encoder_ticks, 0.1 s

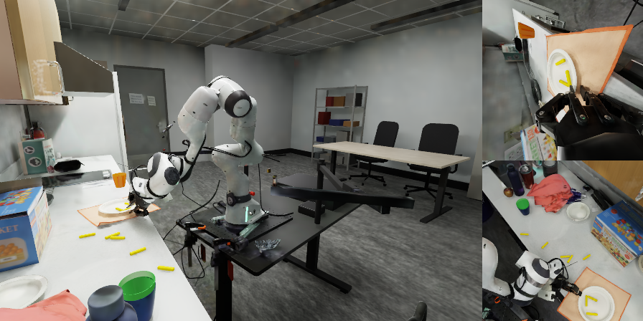R joints 61 28 -76 -147 -85 157 59, 442 -242 166, 20 -79 -57, -14 55 -82, 22. Camera 811 850 612, -68 -70 -21, -71 70 0
2747,2363,1186,376,1076,3836,2717,22

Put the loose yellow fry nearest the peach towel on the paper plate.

2909,2235,1032,334,1161,3786,2577,22
